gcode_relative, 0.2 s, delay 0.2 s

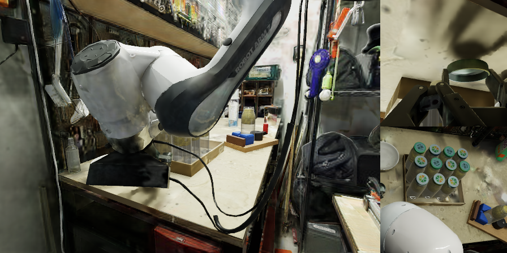R 628 126 39, 25 -56 -79, 92 38 1, 51. Camera 311 492 262, 46 -87 -19, -88 -47 -1

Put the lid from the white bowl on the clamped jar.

G91 G1 X-15.5 Y-4.7 Z0.1 A7.3 B2.6 C-1.2 S11.5
